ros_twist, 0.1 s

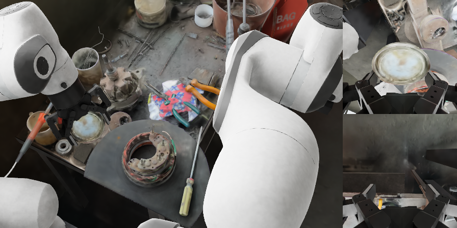R 475 -212 302, -2 0 -100, -100 -1 2, 85. L 244 169 282, -14 -39 -91, 90 -43 5, 81. Camera -29 -182 1102, 43 22 -88, 45 -89 0

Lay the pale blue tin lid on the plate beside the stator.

right_twist: {linear: {x: 0.004, y: 0.005, z: -0.002}, angular: {x: 0.01, y: -0.02, z: -0.01}}
right_gripper: {position: 0.085}
left_twist: {linear: {x: -0.016, y: -0.098, z: -0.089}, angular: {x: -0.02, y: 0.05, z: 0.10}}
left_gripper: {position: 0.071}
